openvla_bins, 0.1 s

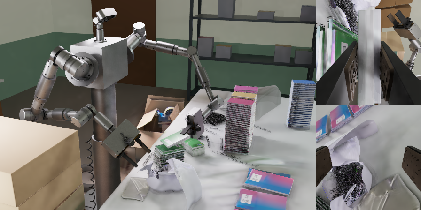R -69 221 1499, 73 68 -4, -60 61 -52, 78. L 136 155 1845, -57 47 -67, -20 -87 -44, 18. Camera 922, 0 -94 -34

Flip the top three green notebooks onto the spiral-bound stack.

128 128 128 128 128 128 252 127 129 128 128 128 128 0
